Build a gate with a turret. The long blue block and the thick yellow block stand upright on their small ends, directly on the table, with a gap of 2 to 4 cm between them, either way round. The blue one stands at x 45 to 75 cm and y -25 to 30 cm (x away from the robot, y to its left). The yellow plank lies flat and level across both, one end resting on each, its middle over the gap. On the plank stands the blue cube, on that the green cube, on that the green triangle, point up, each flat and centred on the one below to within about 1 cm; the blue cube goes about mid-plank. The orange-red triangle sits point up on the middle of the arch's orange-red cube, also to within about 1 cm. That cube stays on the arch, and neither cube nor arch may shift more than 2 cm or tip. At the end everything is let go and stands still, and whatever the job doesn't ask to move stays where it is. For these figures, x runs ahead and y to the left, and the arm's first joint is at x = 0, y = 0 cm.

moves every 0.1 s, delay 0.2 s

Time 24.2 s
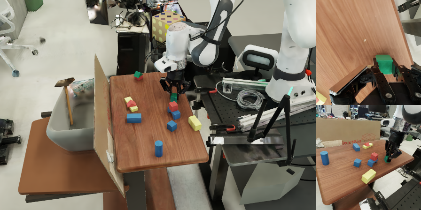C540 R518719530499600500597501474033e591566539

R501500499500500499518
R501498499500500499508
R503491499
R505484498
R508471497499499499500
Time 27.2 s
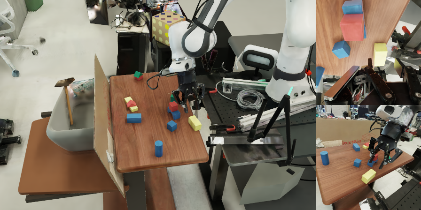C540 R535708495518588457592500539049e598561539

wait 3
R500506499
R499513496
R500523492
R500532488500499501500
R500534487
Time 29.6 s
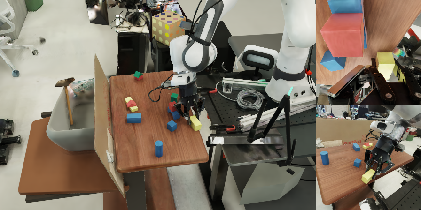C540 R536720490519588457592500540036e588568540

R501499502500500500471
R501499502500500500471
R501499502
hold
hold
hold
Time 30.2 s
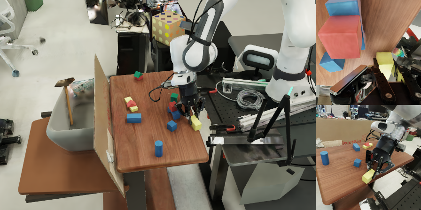C540 R537720491519588457592500540028e589568540

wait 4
R501493500
R503487501500500500490
R503471506503501500490
R503456511506502501490
R495446520514504504490
R489442529522507507490
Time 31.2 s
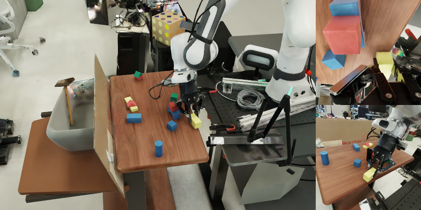C540 R536717492517589458592501539028e592565539

R482446537527509509490
R478451539529510509490
R470460547527513507490
R463467554524515505490
R455481562517518502490
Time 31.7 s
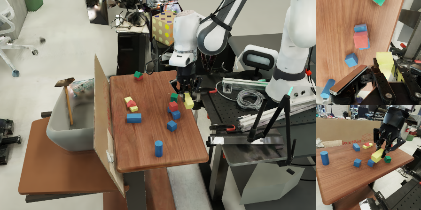C540 R528698504504599484595501531028e609556534

R448492567512521499490
R446505567512522498490
R445516566514523498490
R449526558521520498490
R454532550528518497490
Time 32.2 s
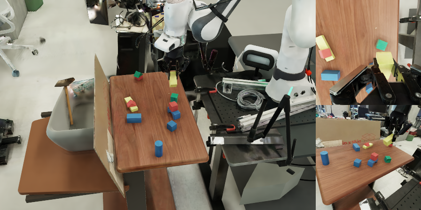C540 R513689529498600507600502507028e609556536

R460535539535514496490
R463535532539512495490
R466533525542510495490
R468531523543509494490
R472529519542508494490
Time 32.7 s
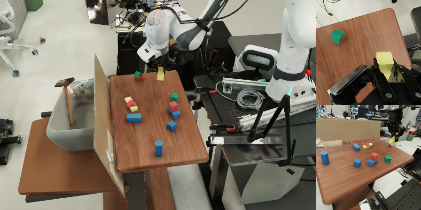C540 R502697549506590543599500487028e592566536

R475527516541507494490
R479524512536505494490
R482521509532504495490
R487518505522502497490
R490516503514501498490
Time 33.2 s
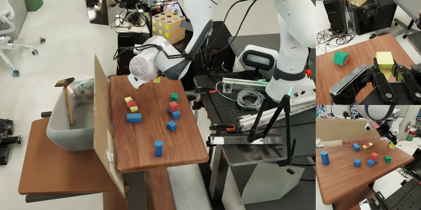C540 R498703555518559579597500478028e574584523

R494514501507501499490
R497511500503500499490
R497508499
R497508499
R497508499
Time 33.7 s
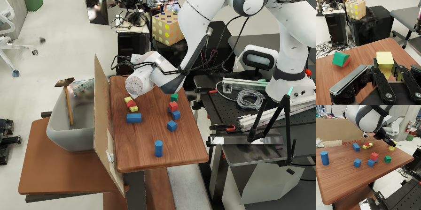C540 R497707556521548585597500476028e569594518

R497508499
R497508499
R497508499
R496512499
R495515499502500500490
R495515499
R496513499
R498508499
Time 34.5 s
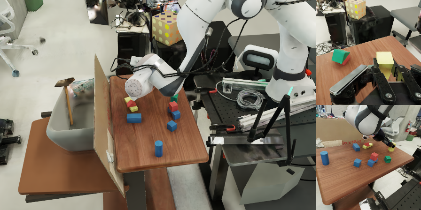C540 R496710556521548585597499476028e568596518

R501504500
R501500500
hold
hold
hold
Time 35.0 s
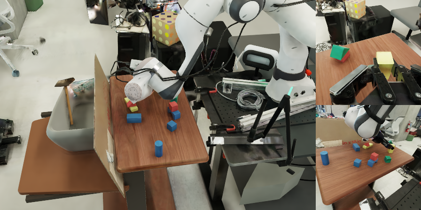C540 R496713556522547585597499476028e567599517

R501498499501500501537
R501498499501500500537
R501498500501500500537
R500498500501500500529
R501494501500499500519
R503491501500499500509
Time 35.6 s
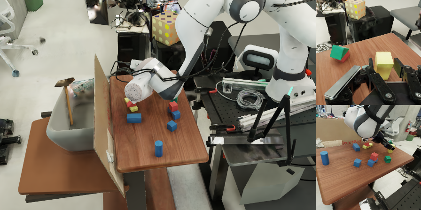C540 R496713555522547586597500476051e567599517

R502481499499500499500
R502472497
R492465486491508501500
R482462476483515503500
R475468462474524508500
